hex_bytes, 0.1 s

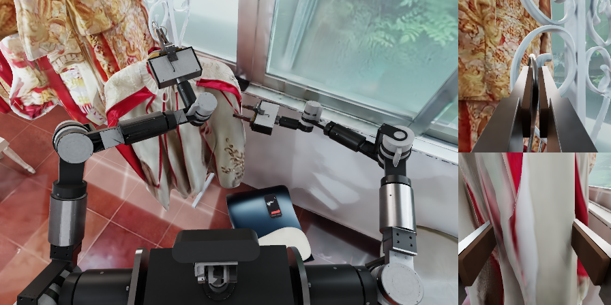R 44 884 808, -95 0 32, 32 0 95, 54. L -212 513 789, -41 -40 82, 89 0 45, 4. Camera 1558, 0 83 56, 100 -1 0

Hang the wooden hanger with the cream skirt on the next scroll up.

7FC7F77ED8008008005808098047F8800800800FFF
